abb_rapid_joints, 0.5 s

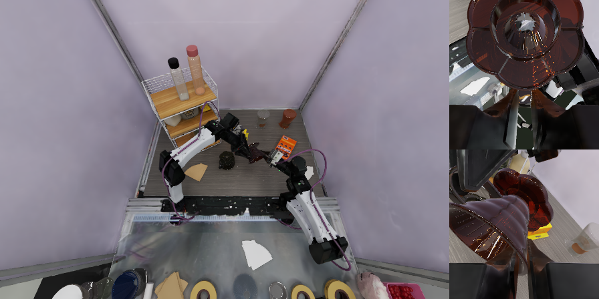R joints 12 28 22 3 -37 -27, 229 -161 229, 64 76 -4, 71 -57 42, 10. L joints -45 106 104 -56 42 -61, 201 -90 259, -20 -76 -62, 15 -65 74, 13. Camera -155 16 951, 49 2 -87, 0 -100 -2
T_ROB_R: MoveAbsJ [12.4,28.1,22.1,2.8,-37.0,-26.5], vmax, fine, tool0;
T_ROB_R: g_MoveTo 9.5;
T_ROB_L: MoveAbsJ [-45.3,105.5,103.6,-55.6,42.0,-60.9], vmax, fine, tool0;
T_ROB_L: g_MoveTo 13.1;

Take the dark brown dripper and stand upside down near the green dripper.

T_ROB_R: g_MoveTo 38.5;
T_ROB_L: MoveAbsJ [-45.3,105.5,103.6,-55.8,42.0,-60.9], vmax, fine, tool0;
T_ROB_L: g_MoveTo 0.0;
